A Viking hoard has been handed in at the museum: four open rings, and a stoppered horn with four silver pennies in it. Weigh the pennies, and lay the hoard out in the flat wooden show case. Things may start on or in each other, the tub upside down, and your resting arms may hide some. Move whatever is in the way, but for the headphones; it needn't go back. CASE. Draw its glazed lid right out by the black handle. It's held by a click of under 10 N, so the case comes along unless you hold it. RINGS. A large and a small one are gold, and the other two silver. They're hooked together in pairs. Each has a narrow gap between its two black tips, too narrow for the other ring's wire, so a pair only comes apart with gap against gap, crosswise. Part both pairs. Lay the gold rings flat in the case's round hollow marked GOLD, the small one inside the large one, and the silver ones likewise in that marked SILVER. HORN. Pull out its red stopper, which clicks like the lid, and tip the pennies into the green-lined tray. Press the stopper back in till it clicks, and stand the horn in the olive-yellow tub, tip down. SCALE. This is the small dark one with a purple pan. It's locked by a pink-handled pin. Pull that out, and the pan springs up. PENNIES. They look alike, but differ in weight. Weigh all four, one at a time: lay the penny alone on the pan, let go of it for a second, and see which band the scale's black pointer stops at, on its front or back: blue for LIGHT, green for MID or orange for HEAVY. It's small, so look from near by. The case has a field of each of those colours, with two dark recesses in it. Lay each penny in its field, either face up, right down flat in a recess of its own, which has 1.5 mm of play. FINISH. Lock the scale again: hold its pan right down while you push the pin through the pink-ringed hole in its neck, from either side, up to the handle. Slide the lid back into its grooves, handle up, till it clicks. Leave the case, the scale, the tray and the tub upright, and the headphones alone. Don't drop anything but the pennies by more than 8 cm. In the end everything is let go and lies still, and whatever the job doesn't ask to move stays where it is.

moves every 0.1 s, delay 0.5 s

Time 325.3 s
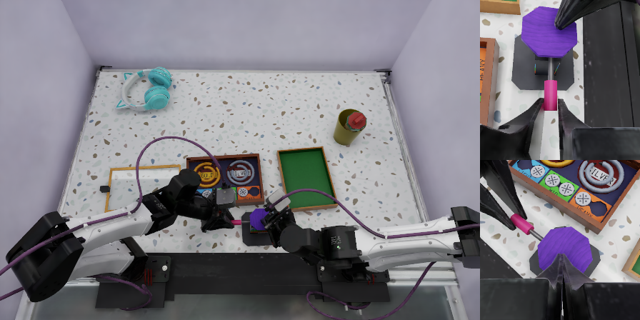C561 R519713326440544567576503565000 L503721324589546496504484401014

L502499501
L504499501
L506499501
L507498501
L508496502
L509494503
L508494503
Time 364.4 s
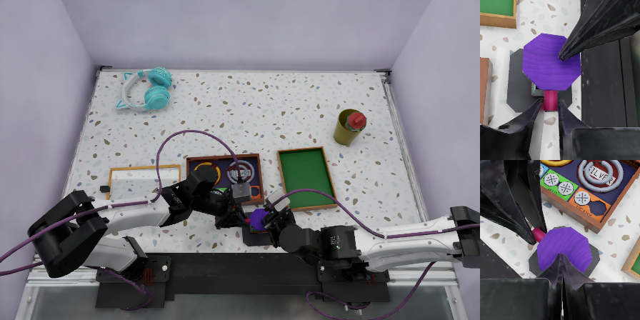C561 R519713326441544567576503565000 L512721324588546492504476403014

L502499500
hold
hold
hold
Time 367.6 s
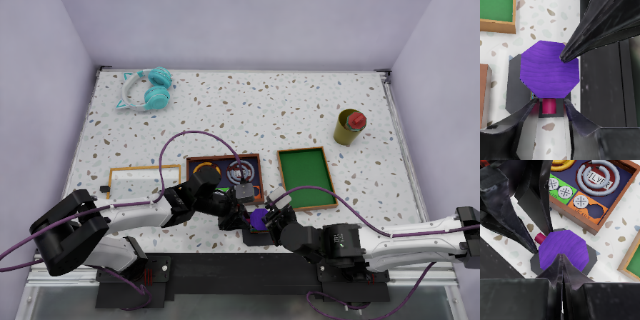C561 R520709326441545567576503565000 L514720324589546493504476403026

R502477512 L469497501
R502477512 L470497499
R504488521501498499500 L467499497499503504500
R508506528501495496500 L465505495497506509500
R510515538501494495500 L455508499497505513500
R505514526501492497500 L467504497497505509500
R500517521501489498500 L469499498498507509500
R497518523501488499500 L467500498498508510500
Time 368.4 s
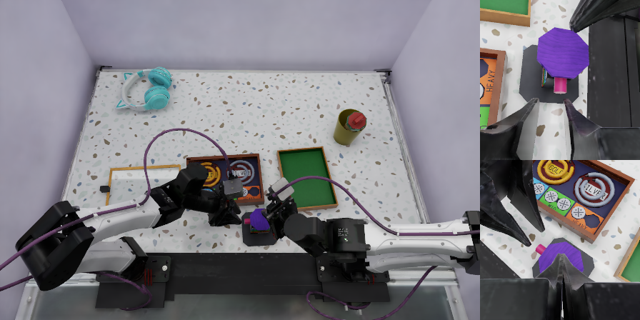C561 R519703329440542568576506564000 L507718327589545498508479403026

R500522532501489499500 L459499503499507513500
R500517524501491499500 L469499499499507510500
R496517521502489500500 L468501496497508511505
R495516522503488502500 L465503496497508512505
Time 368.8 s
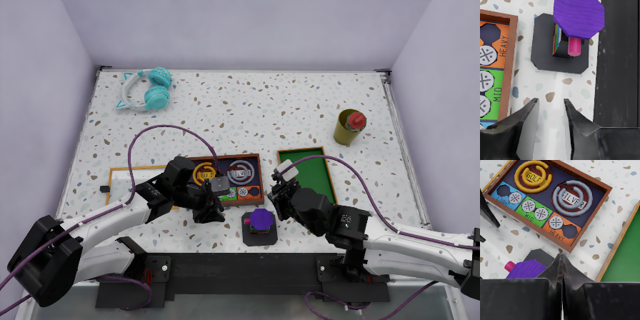C561 R524704341442544569578504563000 L495721330584555499512480403026

R499522530502490502500 L458502503497506513500
R501519522502492501500 L468501500498506510500
R497516520503490502500 L466503499498506512500
R495516521504490503500 L463503500498506513500
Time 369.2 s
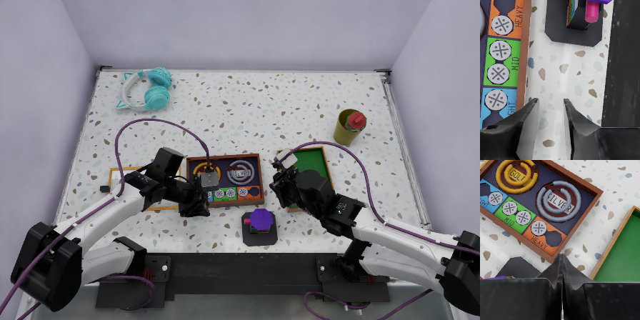C561 R526710351441547566575502566000 L484721333577564499512484402027

R500523529503491502500 L455502506498505515500
R500519521503493502500 L466501504498504512500
R493514511505493503500 L465502501498506512500
R487510505507493504500 L463502501498506513500
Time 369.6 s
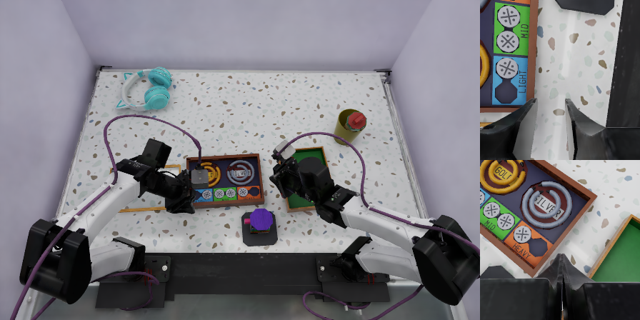C561 R527716360438548563572503569000 L473722336570572497511485402030

R487518502505495504500 L455501506498504515500
R492519498503496502500 L466500504498504512500
R496510496503497502500 L466501502498505512505
R496498497504497503500 L463501502497505513505
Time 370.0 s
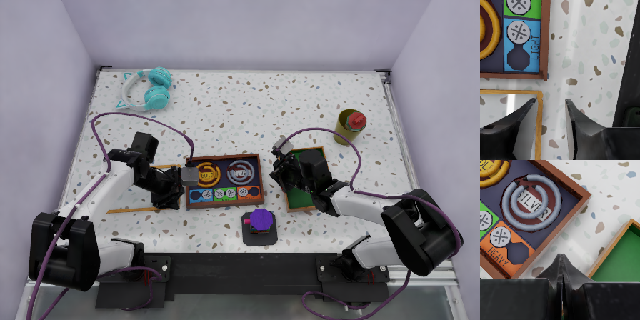C561 R528725366437550559570504572000 L463722339562579498512487402030

R496496497503497503500 L456501506497504515500
R497500494501497501500 L466500504497503512500
R498502493 L465500504498504512500
R499503493 L463500504497504513500
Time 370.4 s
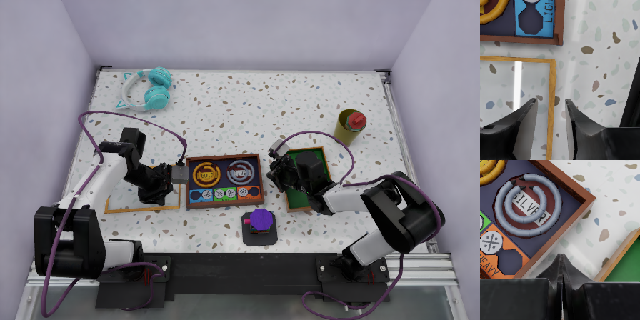C561 R526731369434548559568503574000 L451723343550586498511491401030

R500503495 L455501507498503514500
R500501498 L466500505497503511500
L465501504497504512500
L463500507498504513500
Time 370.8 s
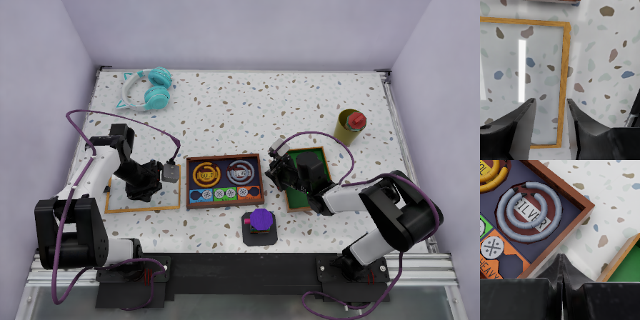C561 R525729370433544559567502574000 L439724346539592499511494401033

L455500510498503515500
L465500508498503512500
L464500510499503512500
L464500511500504512500
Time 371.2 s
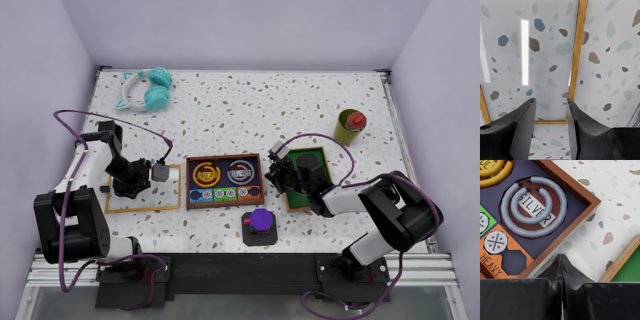C561 R525730368432545558566502575000 L428725349528596499510496401033

L462500513500503512500
L465500512500503511500
L475499510500502509500
L482504507500502507500
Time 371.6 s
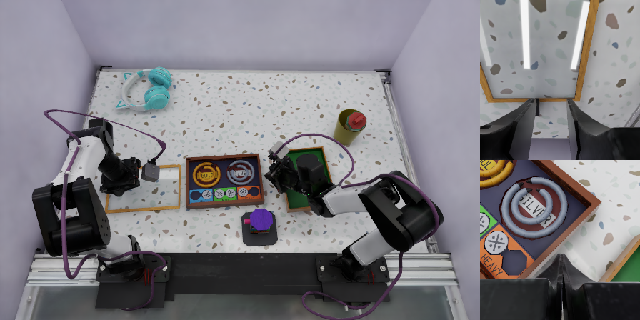C561 R525730368432545558565502576000 L417726351517599498509497400033

L487507506499501505500
L490511504499501503500
L492513501498500502500
L493513499497500502500
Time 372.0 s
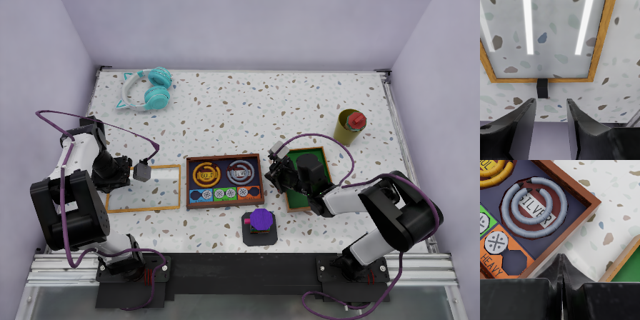C561 R525730368432545558565502576000 L407726353506600499508499400033

L495514497497500502500
L496515495496500501500
L496515494496500501500
L497512494496500500500
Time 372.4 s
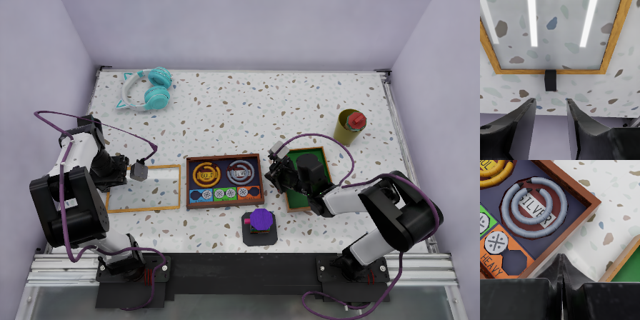C561 R525730368432545558565502576000 L403727356502600501506501400033

L499510494496500500500
L500508494496500500500
L500507493496500500500
L501507492495500500500
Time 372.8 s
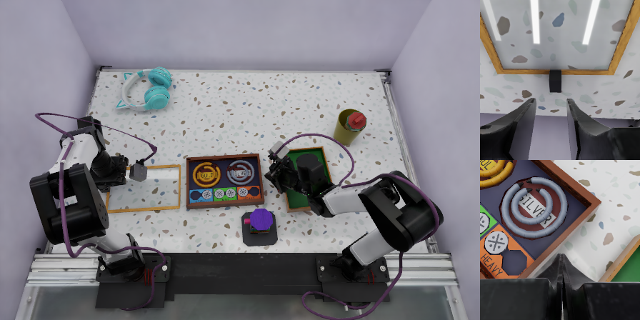C561 R525730368432545558565502576000 L402729357500600502506502400033

L501507492495500499500
L501506493496500499500
L502504494497500499500
L501501495
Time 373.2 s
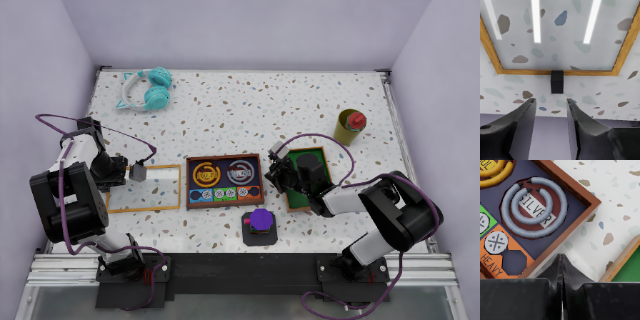C561 R525730368432545558565502576000 L401730358499600503506503400033

L501500497
hold
hold
R499503500 L499509498
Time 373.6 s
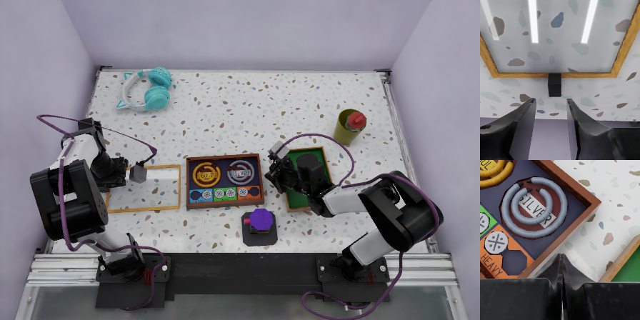C561 R525730368432545558565502576000 L401732357499600501506501400033

R498506499 L498518498499499500500
R497509500 L498521499
R496512500 L498518504
R495508500 L497509508503499502500
R494504500 L497503508504499502500
R496499501 L497501508504499501500
R497500501 L498501506503499501500
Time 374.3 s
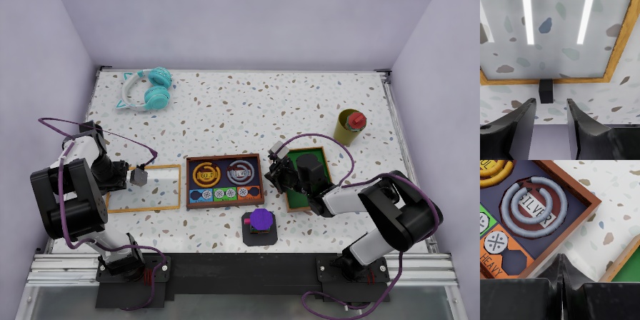C561 R525731368432545558565502576000 L401735354500600497506497400033

L499500506
L499500505
L499500504
L500500503
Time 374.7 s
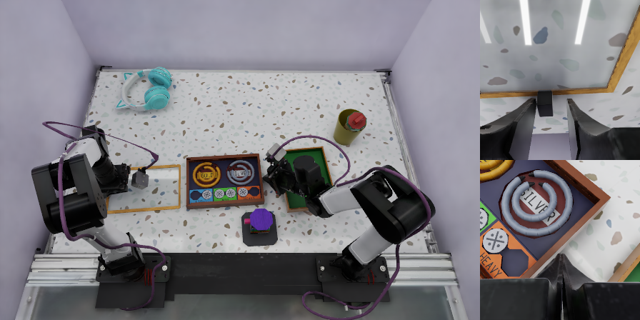C561 R523733367431546556564502577000 L401738354500600496506496400033

L500500502501500500466
L500500501500500500466
L501500500500500500478
L501500500500500500485
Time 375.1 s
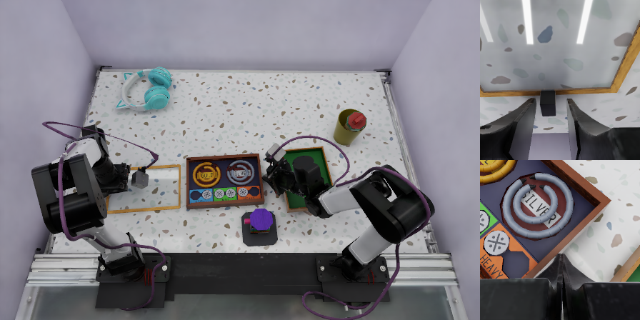C561 R523733368431545557564502577000 L401738355499600498506498400033

L501500500500500500485
L501500500500500500485
L501494500
L501489500
